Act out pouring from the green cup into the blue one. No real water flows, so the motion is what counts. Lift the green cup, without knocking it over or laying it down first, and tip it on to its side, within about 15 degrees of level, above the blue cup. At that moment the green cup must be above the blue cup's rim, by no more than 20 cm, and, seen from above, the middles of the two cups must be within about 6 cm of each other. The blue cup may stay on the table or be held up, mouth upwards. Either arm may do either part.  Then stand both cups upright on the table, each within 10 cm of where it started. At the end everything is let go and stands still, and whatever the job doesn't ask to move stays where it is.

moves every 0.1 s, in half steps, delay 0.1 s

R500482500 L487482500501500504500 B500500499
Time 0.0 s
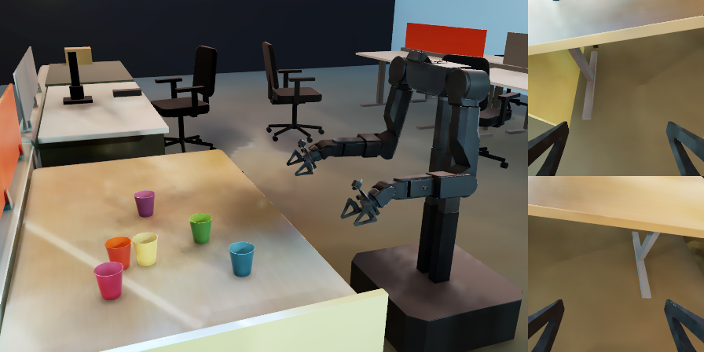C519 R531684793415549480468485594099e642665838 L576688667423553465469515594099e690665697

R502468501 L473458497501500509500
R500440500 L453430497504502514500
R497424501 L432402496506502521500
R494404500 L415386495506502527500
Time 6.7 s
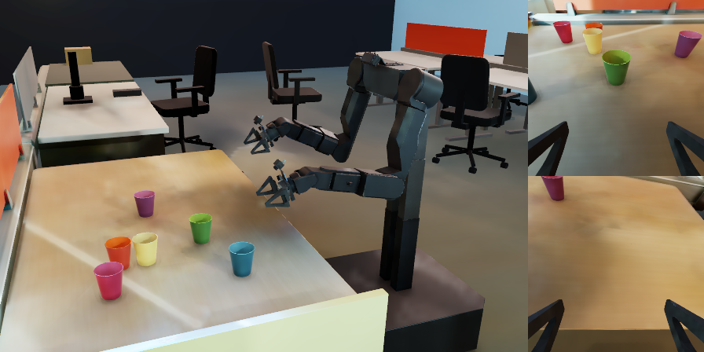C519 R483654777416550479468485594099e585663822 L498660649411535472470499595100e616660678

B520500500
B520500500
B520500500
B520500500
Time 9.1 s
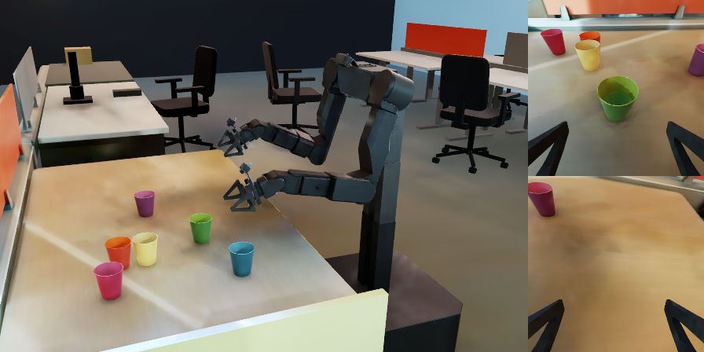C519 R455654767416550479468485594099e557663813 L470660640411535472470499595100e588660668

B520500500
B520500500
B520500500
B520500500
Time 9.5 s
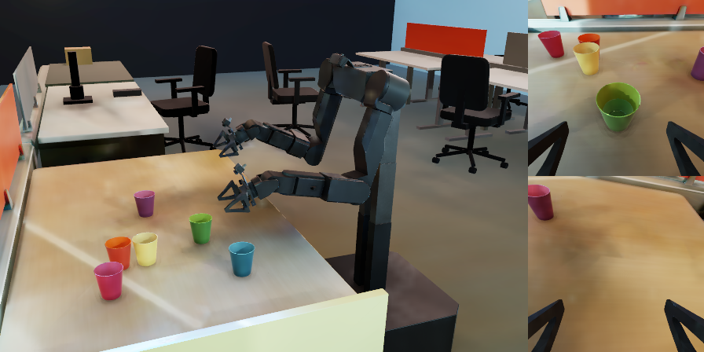C519 R450654766416550479468485594099e553663811 L466660638411535472470499595100e584660667

B515500500
B510500500
B506500500
hold
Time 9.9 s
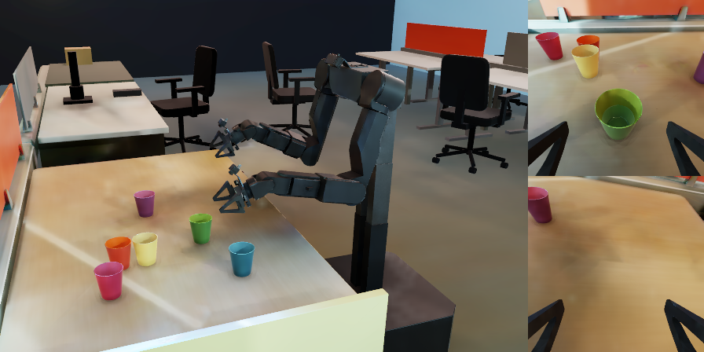C519 R447654765416550479468485594099e549663810 L462660637411535472470499595099e580660665

hold
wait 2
L494514500
L487530500
L479552499
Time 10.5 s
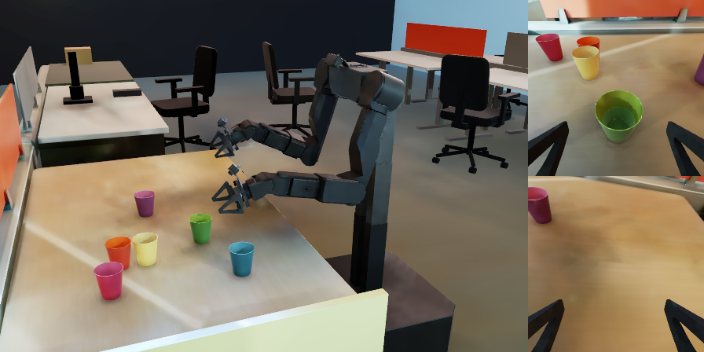C519 R446654765416550479468485594099e549663810 L461661637410534472469499595099e579659665

L473560497
L462560494
L454560493
L450546492
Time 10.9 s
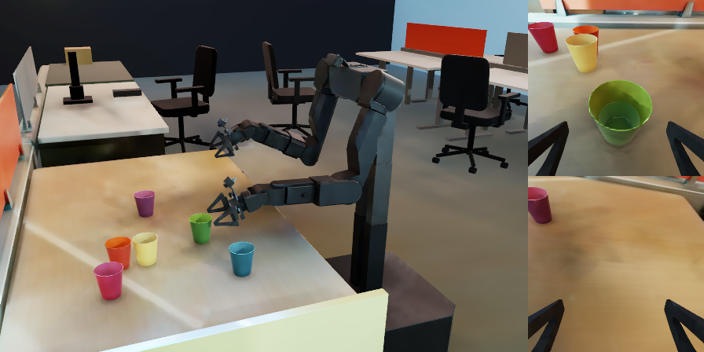C519 R446654765416550479468485594099e549663810 L456672635410534471469498595099e575658665

L454534491
L465524492
L472518495
L485512501
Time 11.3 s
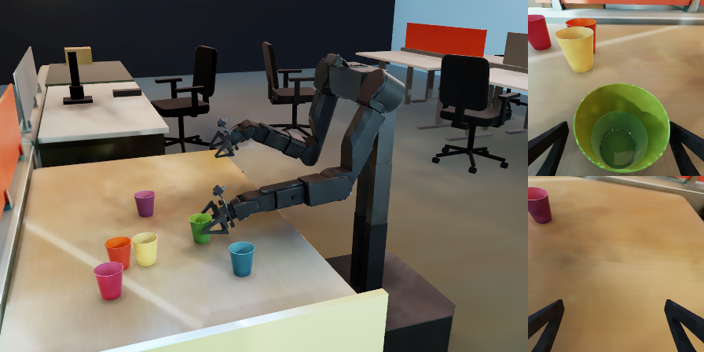C519 R446654765416550479468485594099e549663810 L448677633411534471468498595099e567654663

L492506504
L497500503
L497498503
L495498503
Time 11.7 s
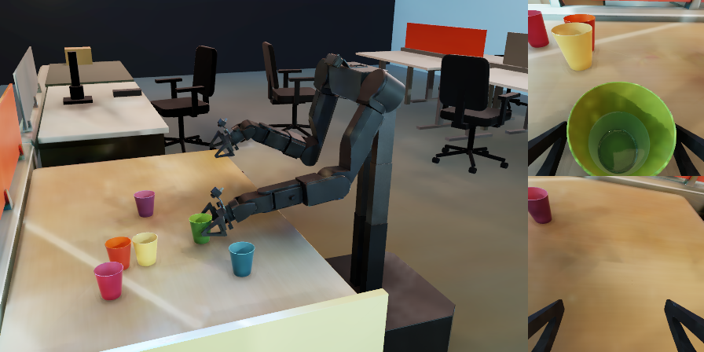C519 R446654765416550479468485594099e549663810 L447678633411535471468497595099e566653663

L495496503
L497498503
L497496501
hold
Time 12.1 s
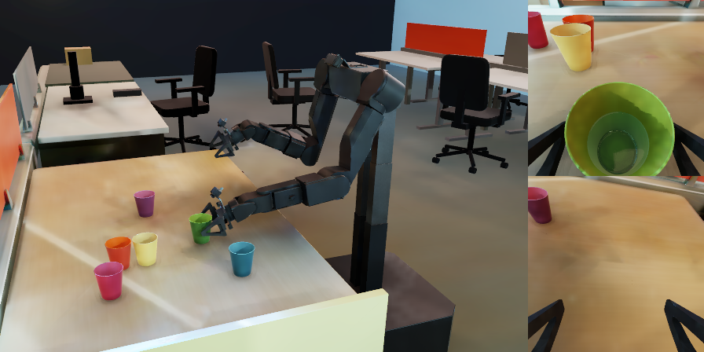C519 R446654765416550479468485594099e549663810 L447678633411535471469498595099e566653663

L498496499
hold
hold
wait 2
L500500500500500500460
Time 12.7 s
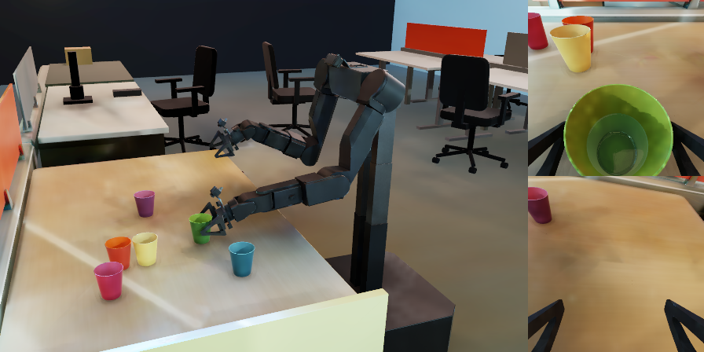C519 R446654765416550479468485594099e549663810 L447678633411535471469499595099e565653663

L500502500500500500460
L500502500500500500460
L500500500500500500460
L500500500500500500460
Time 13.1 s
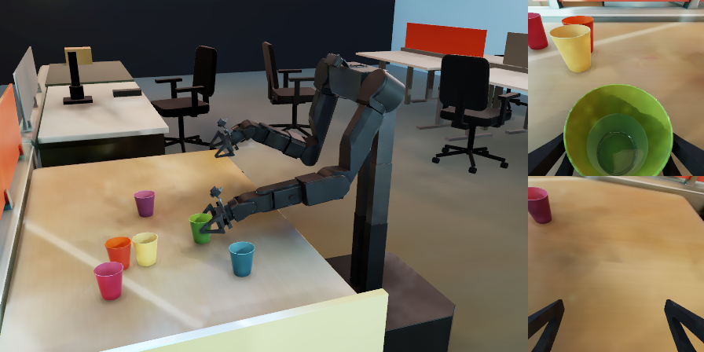C519 R446654765416550479468485594099e549663810 L447678633411535471469499595071e565653663

L500500500500500500460
L500484500
L500464500
L509436492499494504490
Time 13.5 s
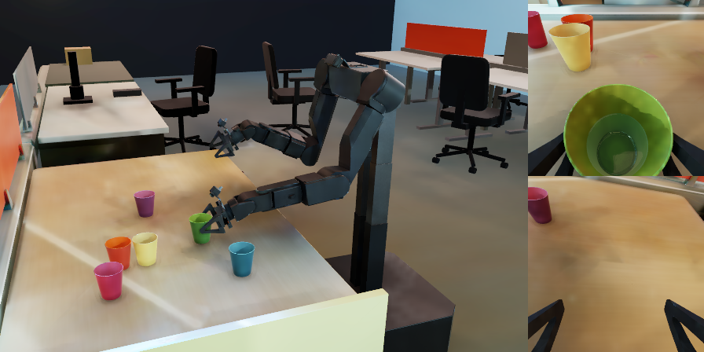C519 R446654765416550479468485594099e549663810 L447677633412537472469499595071e565653663

L517412482498490506490
L537406466498482506490
L558412446498470506490
L572426436497464508490
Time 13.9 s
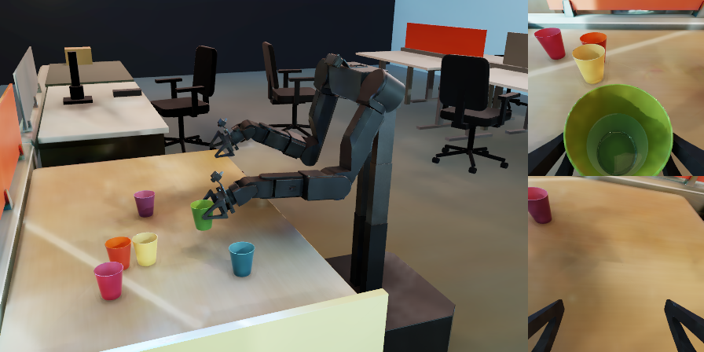C519 R446654765416550479468485594099e549663810 L451663629415538463460500592071e567654663

L574438436497464508490
L567452445501470504490
L558458452501474504490
L545466460499478504490
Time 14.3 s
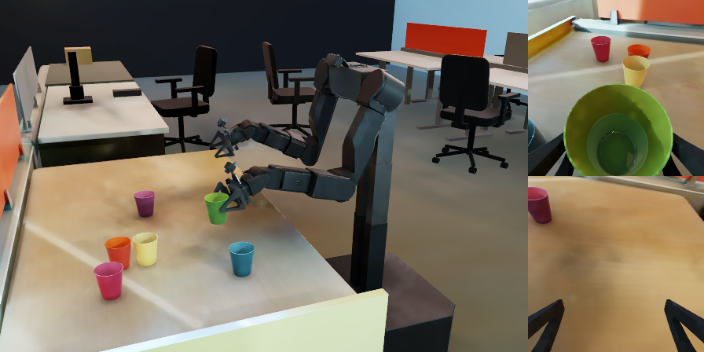C519 R446654765416550479468485594099e549663810 L464652616426537444440500580071e571656665

L537476470499484504490
L523488482499490502490
L513496492
L508502496
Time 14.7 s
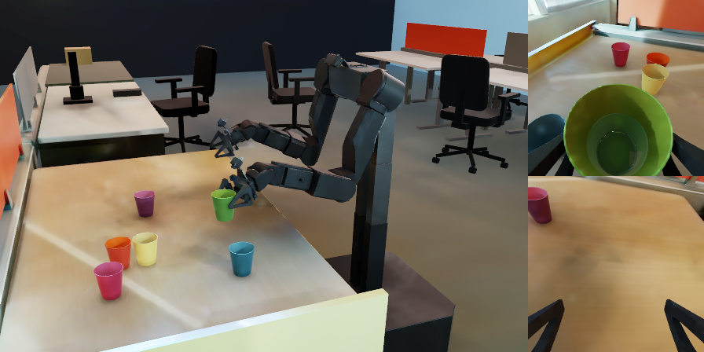C519 R446654765416550479468485594099e549663810 L469648612431535437433500574071e571657665

L507500498
L508500496
L507502498
L504502499
hold
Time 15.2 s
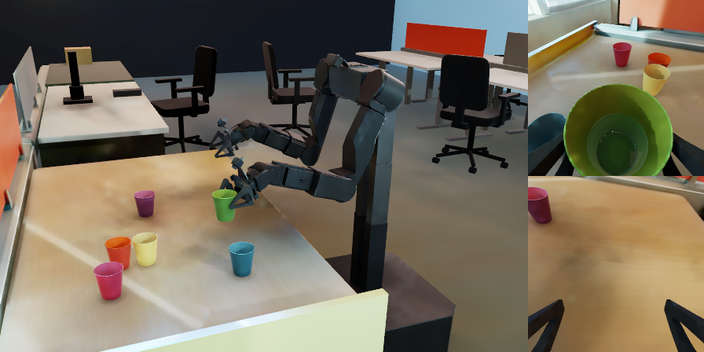C519 R446654765416550479468485594099e549663810 L469648611431535436432500573071e572657665

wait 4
L508502484508498509490
L513502467517494518490
L521504450525490525490
L521502444530488529490
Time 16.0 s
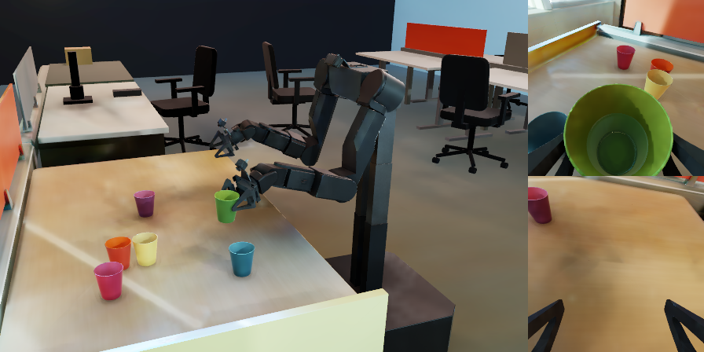C519 R446654765416550479468485594099e549663810 L472648607430533437430488570071e572657666

L521504444533488532490
L517502444535488535490
L513498448535486535490
L510494451534486537490
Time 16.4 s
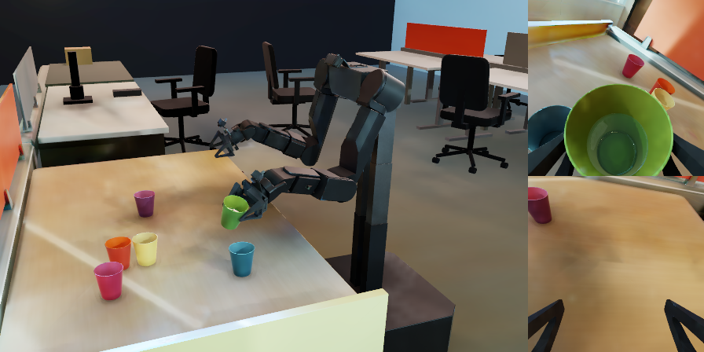C519 R446654765416550479468485594099e549663810 L478649596429531437431456557071e572658668

L506496458536486537490
L505500461536488537490
L502498469535488539490
L503496472536486537490
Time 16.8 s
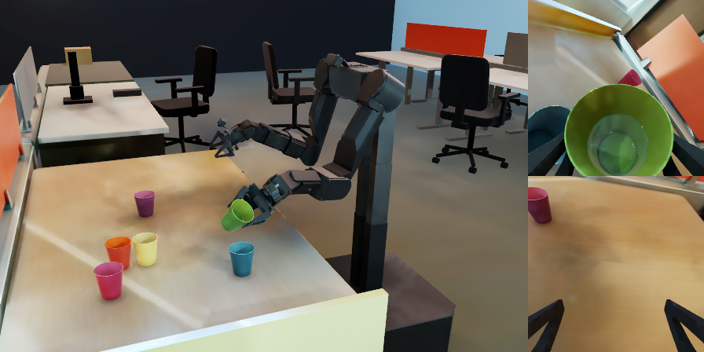C519 R446654765416550479468485594099e549663810 L481648587427527437442427536071e568657670

L499496478538488538490
L494492479537488540490
L495494484535486539490
L493496489535486539490
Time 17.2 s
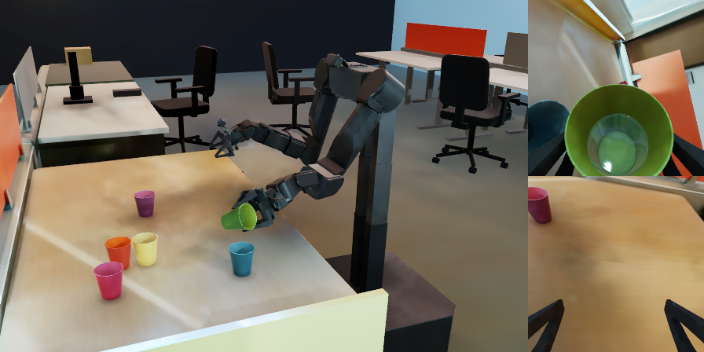C519 R446654765416550479468485594099e549663810 L483648582427523436462408509071e562655674

L489498496534490537490e473488512
L488496498531490534490e477488507
L491494495520492523490
L487490500516496520490
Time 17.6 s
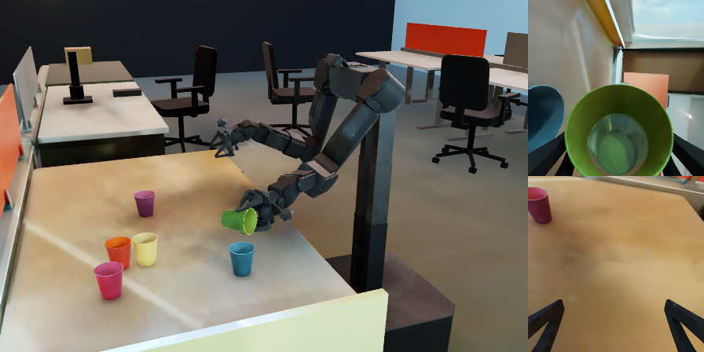C519 R446654765416550479468485594099e549663810 L484649581429521433485402485071e558653677

L484488503510500514490
L485490501504502508490
L487490502
L487490500
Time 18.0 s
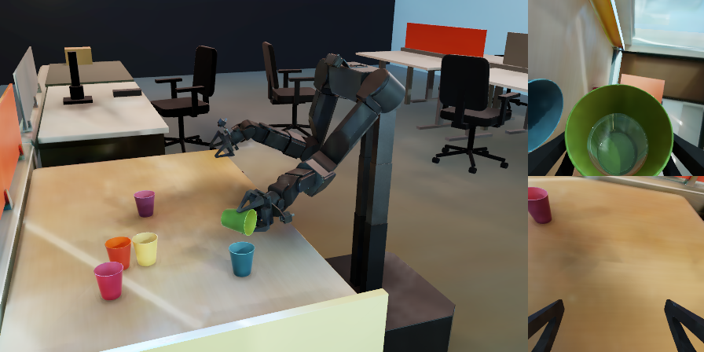C519 R446654765416550479468485594099e549663810 L484649581429521433490403480071e556652679

L487490500
L487490500
L490490499
L494494498
hold
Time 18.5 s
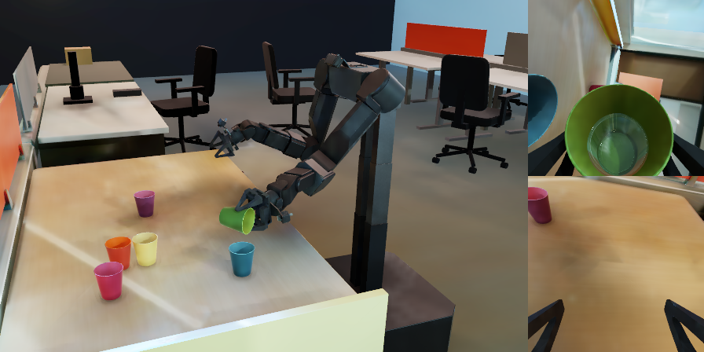C519 R446654765416550479468485594099e549663810 L483648581428520434492402479071e555652678

hold
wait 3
L496500505489504488490
L492502512480510478490
L489510520465518465490
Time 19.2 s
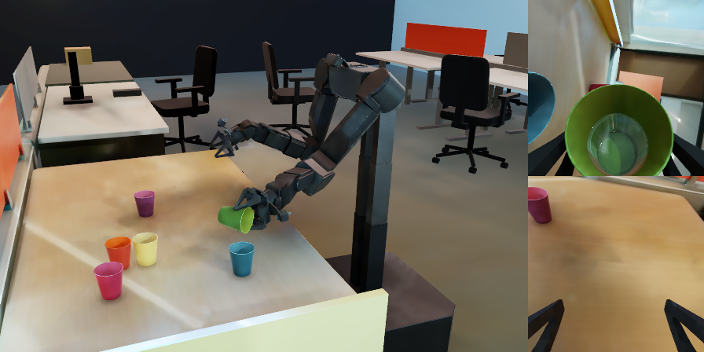C519 R446654765416550479468485594099e549663810 L481647582427519435489402483071e556652678

L497524520457520454490
L496532524454524449490
L488526530452526448490e563520452
L483520532448526449490e557514450
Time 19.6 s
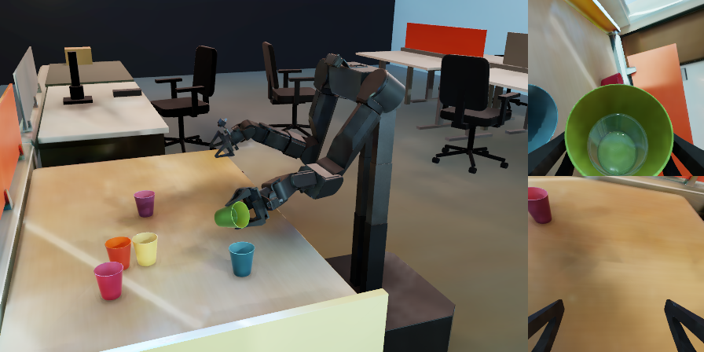C519 R446654765416550479468485594099e549663810 L477648588423523441461410516071e563655672

L484522535445528450490
L480526540448528453490
L480530542447528450490
L476530547448528455490
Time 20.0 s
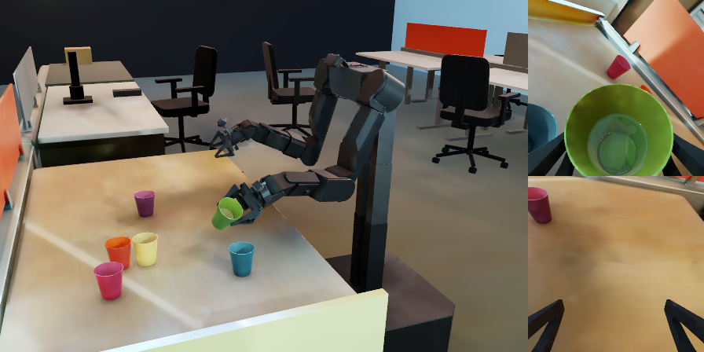C519 R446654765416550479468485594099e549663810 L471650596420528447442441556071e571656663

L473530550447530457490
L464536564448532459490
L459538571451532462490
L447544588468530476490
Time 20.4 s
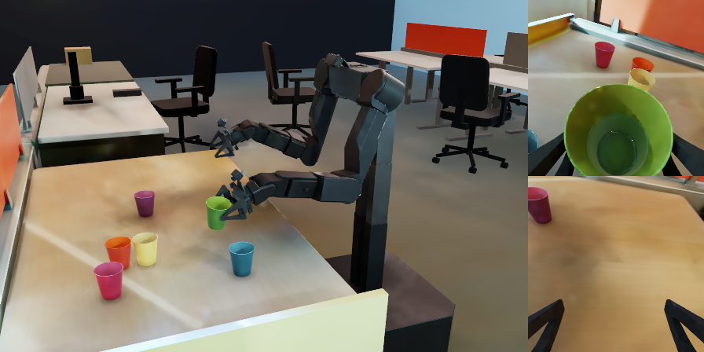C519 R446654765416550479468485594099e549663810 L463653608417533454447484583071e574654656

L440544598481530487490
L436554595490524492490
L433560600497522497490
L455576571501516496490
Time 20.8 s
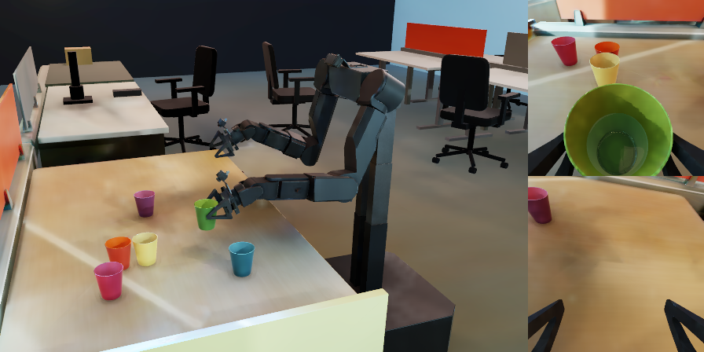C519 R446654765416550479468485594099e549663810 L451662626412533466464498593071e570652656

L479586537499508496490
L497572509
L500554506
L496526511
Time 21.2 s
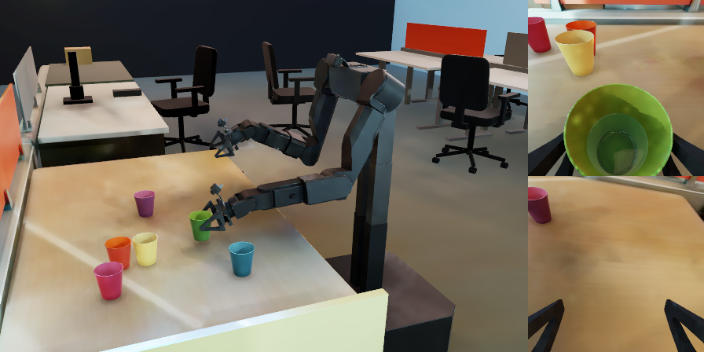C519 R446654765416550479468485594099e549663810 L447676632411535471469498595071e566651659

L494516513
L494506511
L497504509
L497502509
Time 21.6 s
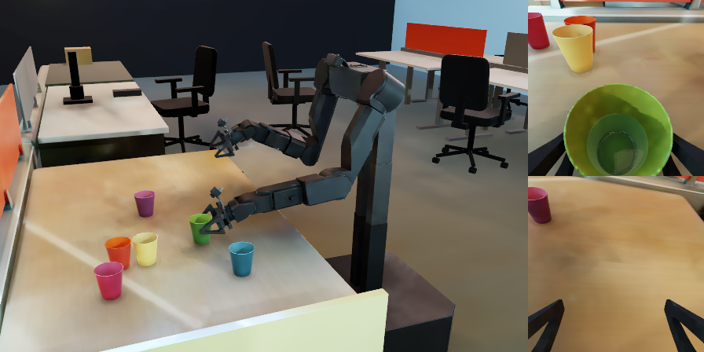C519 R446654765416550479468485594099e549663810 L447678632411535471469498595071e566651659

L497502509
L497502509
L497502509
L497502509
L498502506
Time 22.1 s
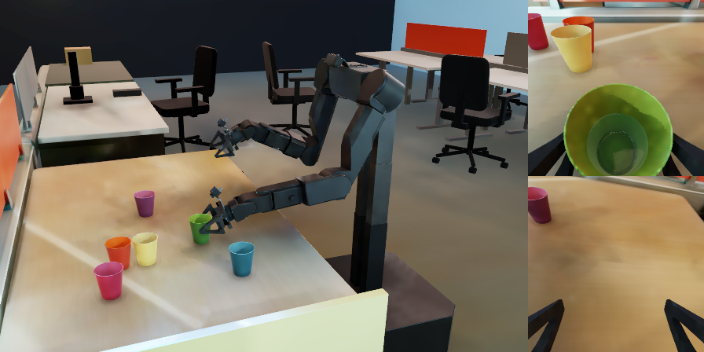C519 R446654765416550479468485594099e549663810 L447678633411535471469499595071e566651659

hold
hold
hold
L502502501500500500530
L502502501500500500530
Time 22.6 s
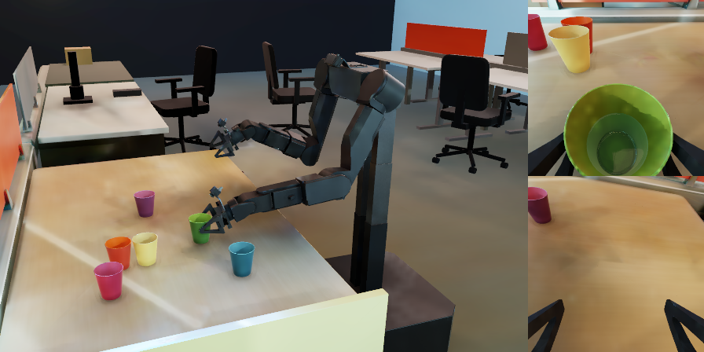C519 R446654765416550479468485594099e549663810 L447678633411535472469499595072e565651660

L502504501500500500526
L502502501500500500507
hold
hold
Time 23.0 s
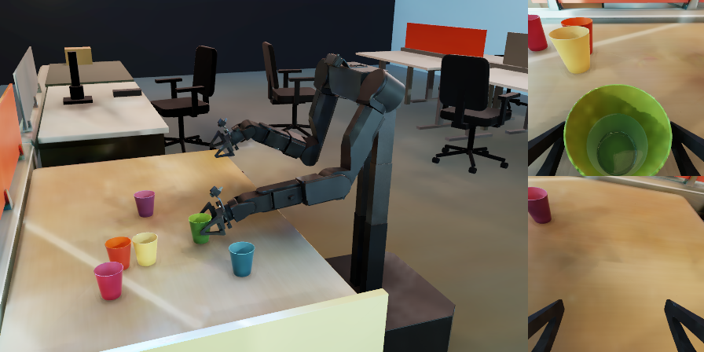C519 R446654765416550479468485594099e549663810 L446678633411534471469499595099e566652660

hold
L523496508
L542486514
L571464520
L588446519
L585416512498498506500
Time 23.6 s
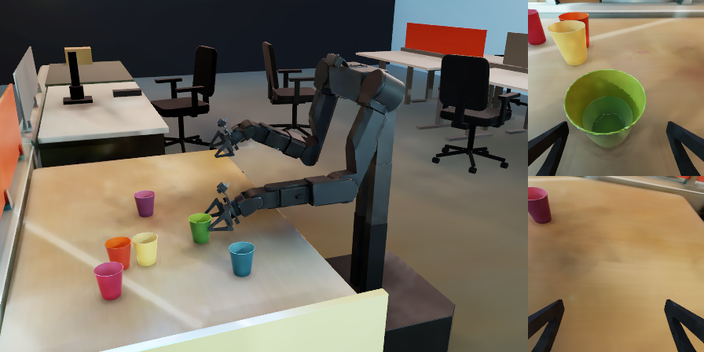C519 R446654765416550479468485594099e549663810 L455676639411538473470498596099e574656662

L574396500496498507500
L556406498495498509500
L543426498495498509500
L529468495
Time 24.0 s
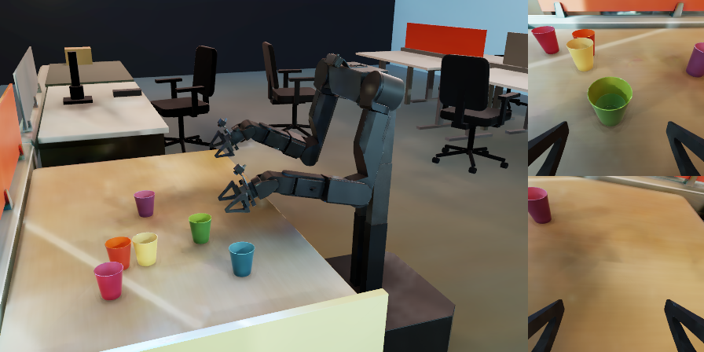C519 R446654765416550479468485594099e549663810 L467661643411536473470498595099e585661664

L517490487
L510500482
L510500482
L510500482
L510500482
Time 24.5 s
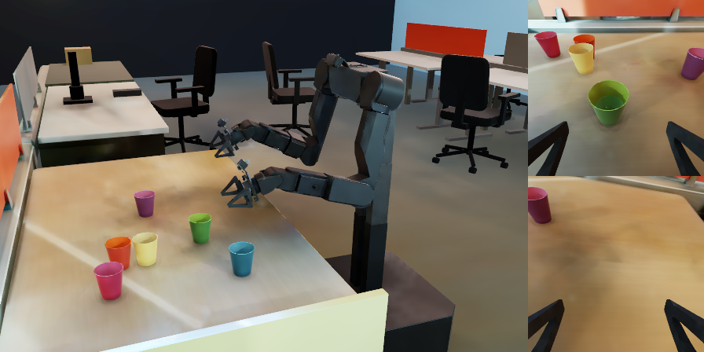C519 R446654765416550479468485594099e549663810 L469658643410535473470498595099e587661664

L508502488
L505504497
L503502499
hold
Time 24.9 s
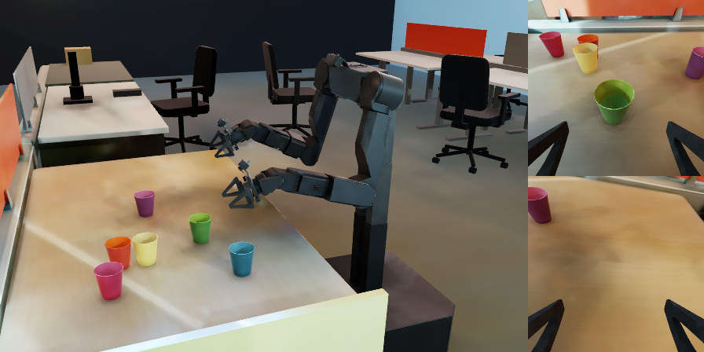C519 R446654765416550479468485594099e549663810 L470658642411535472469499595099e588661663

hold
hold
hold
hold
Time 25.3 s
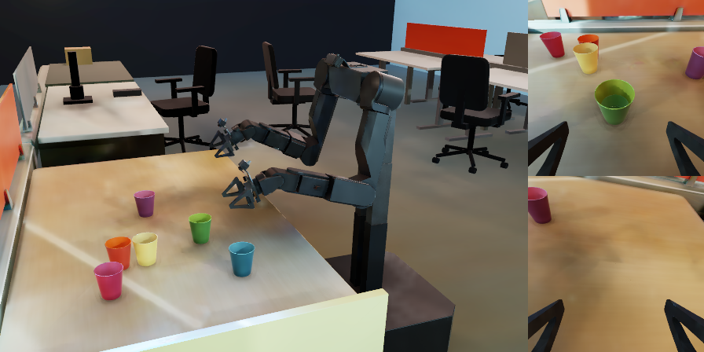C519 R446654765416550479468485594099e549663810 L470658642411535472469499595099e588661663

hold
hold
hold
hold
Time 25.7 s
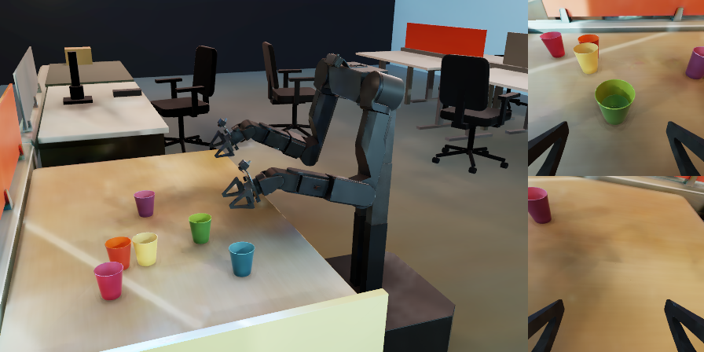C519 R446654765416550479468485594099e549663810 L470658641411535471469499595099e588661663

hold
hold
hold
hold
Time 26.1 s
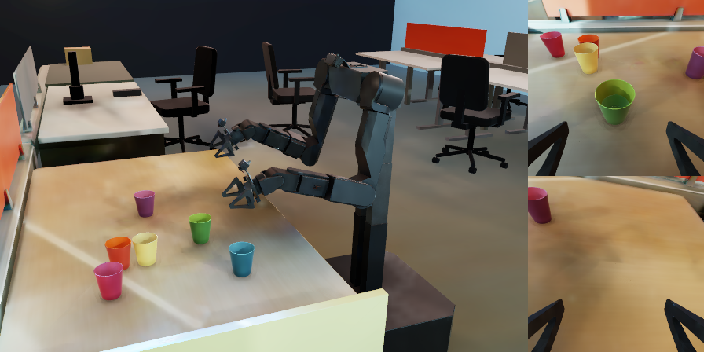C519 R446654765416550479468485594099e549663810 L470658641411535471469499595099e588661663

done
